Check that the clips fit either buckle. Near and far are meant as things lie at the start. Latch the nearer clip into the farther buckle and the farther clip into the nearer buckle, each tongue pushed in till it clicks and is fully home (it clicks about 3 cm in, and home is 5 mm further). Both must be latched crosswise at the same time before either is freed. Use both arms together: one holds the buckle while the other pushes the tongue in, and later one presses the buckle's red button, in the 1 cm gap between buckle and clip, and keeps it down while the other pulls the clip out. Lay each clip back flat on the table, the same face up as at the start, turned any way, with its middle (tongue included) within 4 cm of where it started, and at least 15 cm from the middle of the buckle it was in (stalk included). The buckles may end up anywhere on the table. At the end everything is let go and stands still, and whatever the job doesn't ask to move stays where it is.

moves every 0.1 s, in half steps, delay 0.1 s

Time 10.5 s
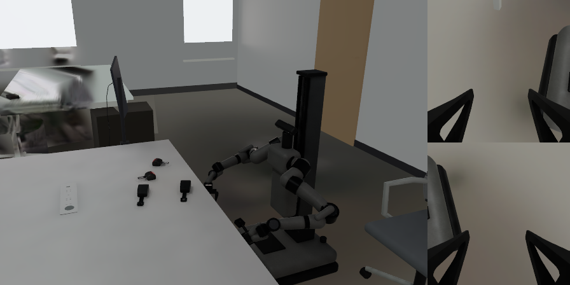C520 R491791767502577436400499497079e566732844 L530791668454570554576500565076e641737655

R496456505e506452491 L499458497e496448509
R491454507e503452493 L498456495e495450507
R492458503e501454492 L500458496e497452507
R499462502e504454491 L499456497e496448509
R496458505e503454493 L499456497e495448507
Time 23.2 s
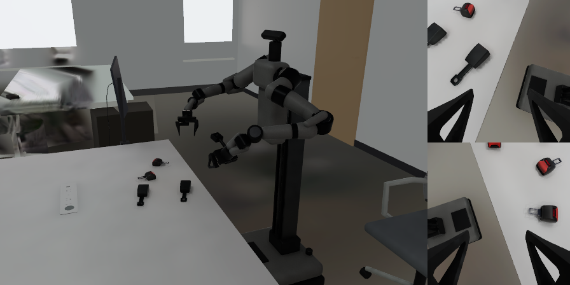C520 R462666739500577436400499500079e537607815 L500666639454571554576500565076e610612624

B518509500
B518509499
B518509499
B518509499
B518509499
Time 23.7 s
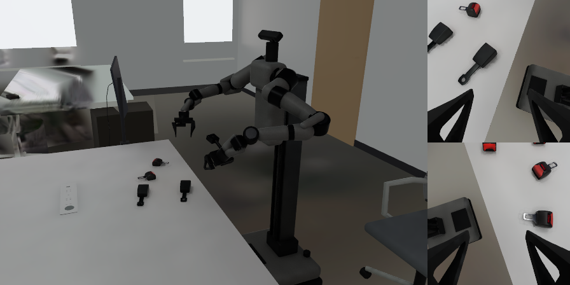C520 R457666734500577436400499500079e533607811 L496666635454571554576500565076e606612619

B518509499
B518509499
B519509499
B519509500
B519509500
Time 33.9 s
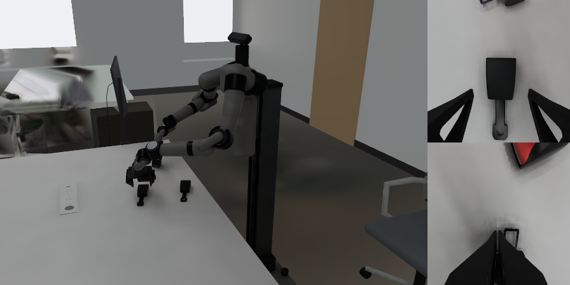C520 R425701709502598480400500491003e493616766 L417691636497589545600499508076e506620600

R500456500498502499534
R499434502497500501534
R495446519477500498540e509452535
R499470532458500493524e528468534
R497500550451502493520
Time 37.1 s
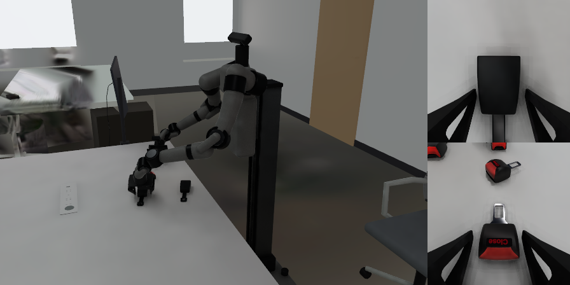C520 R421699719496553415400501506062e500626760 L418701637498590544600499507062e504622604

R501502503502500501479 L499498504502500501479
R501504503502500501485 L499498504500500500487
R501502503502500501485 L499498502500500500487
R501504503502500501485 L499498502500500500487
R501504503
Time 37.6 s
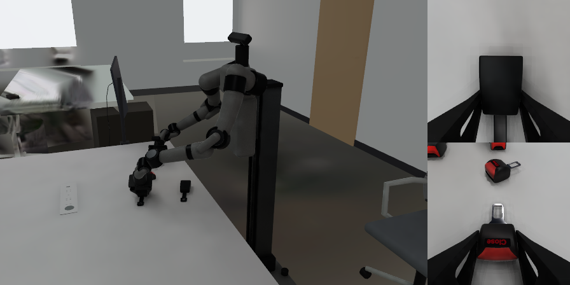C520 R421699719496553415400500505050e499626760 L418701637498590544600499507048e503622604

hold
R501502503
hold
hold
hold
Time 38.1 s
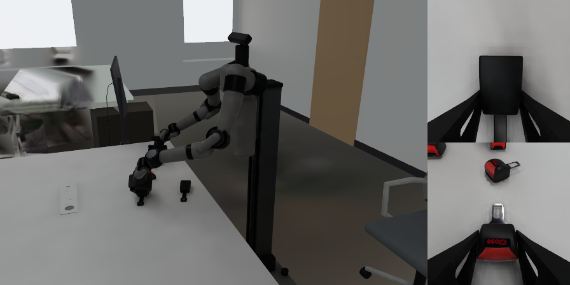C520 R421699719495553415400500505050e500626761 L417701637498590544600499507048e503622604

R501478496 L507494505500508500490
R505456493500502500490 L514490507500514500490
R520430463498508499490 L528486512500530500490
R531418437500516500490 L536484517500542500490
R559448400498520499490 L538488518499546502490
R579488386498524495490 L537490515499546502490
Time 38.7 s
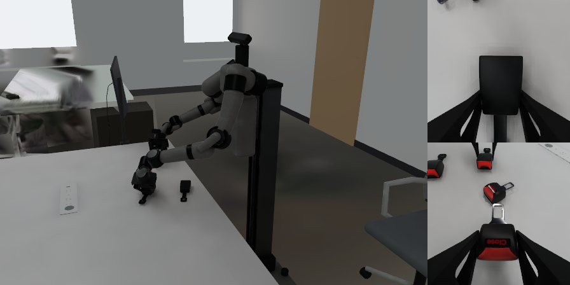C520 R422685711486554417401497515050e510622767 L424700640507589544599499485048e504621603

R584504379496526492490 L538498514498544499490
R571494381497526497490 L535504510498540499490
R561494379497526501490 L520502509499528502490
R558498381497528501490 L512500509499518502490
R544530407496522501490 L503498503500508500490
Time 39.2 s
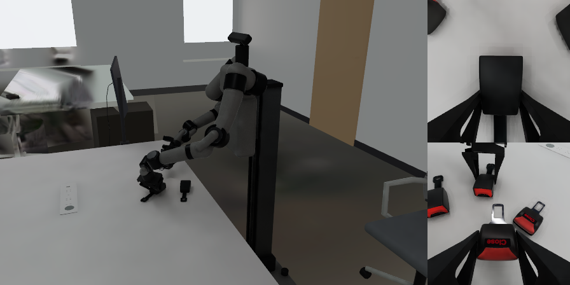C520 R441687682468555423408500538047e525626764 L432701644520589540590500456048e502620603

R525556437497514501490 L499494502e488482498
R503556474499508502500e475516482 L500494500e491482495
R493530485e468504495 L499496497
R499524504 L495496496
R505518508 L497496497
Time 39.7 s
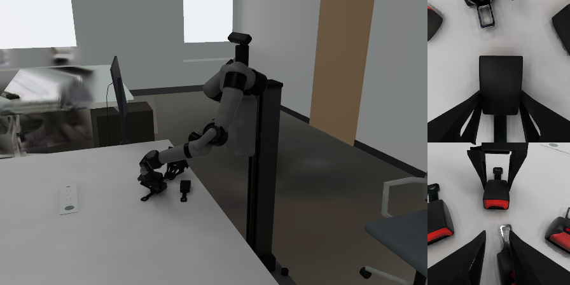C520 R444695669459550424411498546032e524632758 L432701645522589539588499453048e501618603

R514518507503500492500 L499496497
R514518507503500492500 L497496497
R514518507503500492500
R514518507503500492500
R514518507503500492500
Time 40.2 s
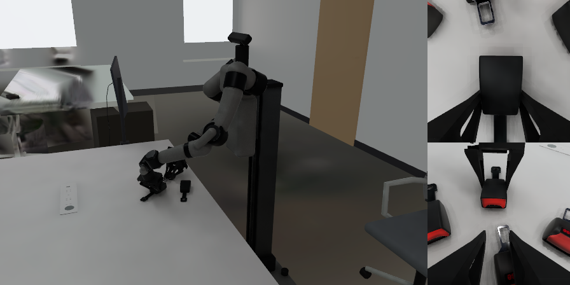C520 R443695669459550424411498546032e523631759 L432701644521590539588500453048e500618603

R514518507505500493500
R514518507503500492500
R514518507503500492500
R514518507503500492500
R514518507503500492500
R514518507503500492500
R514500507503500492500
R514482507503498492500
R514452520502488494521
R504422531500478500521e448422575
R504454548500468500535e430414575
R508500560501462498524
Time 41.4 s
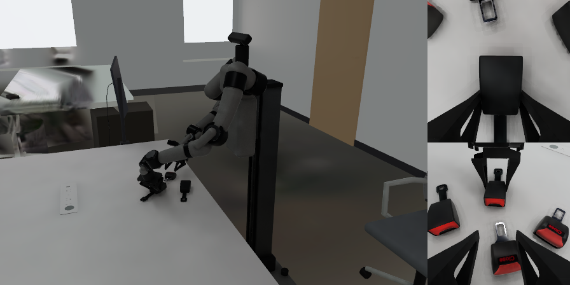C520 R444687675466553422408499539056e520624766 L432701644521590539588500453048e500618603

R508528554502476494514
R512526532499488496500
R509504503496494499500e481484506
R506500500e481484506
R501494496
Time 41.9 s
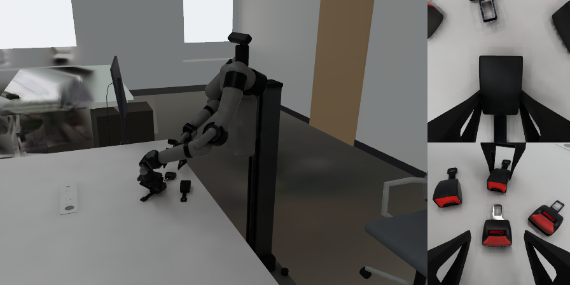C520 R446691684478554419403500526075e512616772 L432701644521590539588500453048e500618603

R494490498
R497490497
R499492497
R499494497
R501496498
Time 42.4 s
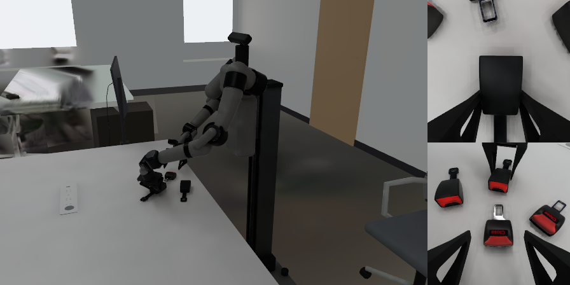C520 R445691684478554418403500526075e511615772 L432701644521590539588500453048e500618603

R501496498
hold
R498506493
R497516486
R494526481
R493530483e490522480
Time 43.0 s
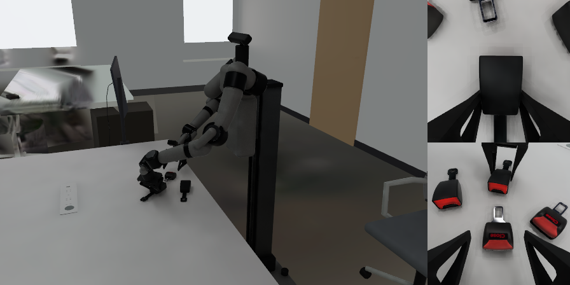C520 R445692682478553418403500525075e510617771 L432701644521590539588500453048e500618603

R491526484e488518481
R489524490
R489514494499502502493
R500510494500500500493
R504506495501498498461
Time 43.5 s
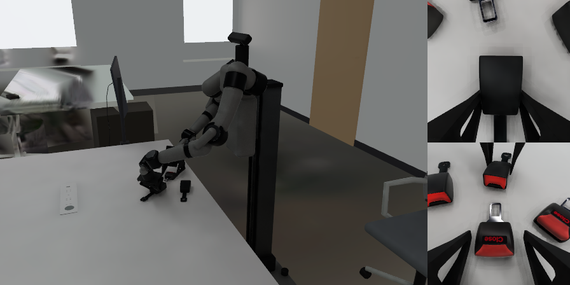C520 R443698680478553418404500526071e509621767 L432701644521590539588500453048e500618603

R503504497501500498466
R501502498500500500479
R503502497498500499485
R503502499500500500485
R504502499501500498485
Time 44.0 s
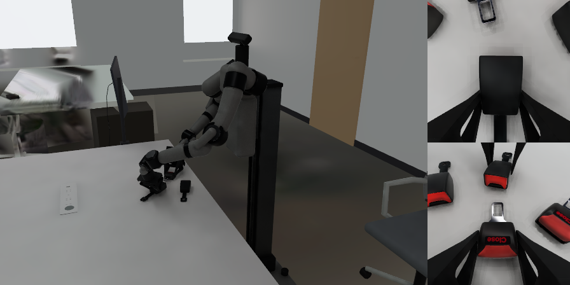C520 R443699680478553418403500526050e510622767 L432701644521590539588500453048e500618603

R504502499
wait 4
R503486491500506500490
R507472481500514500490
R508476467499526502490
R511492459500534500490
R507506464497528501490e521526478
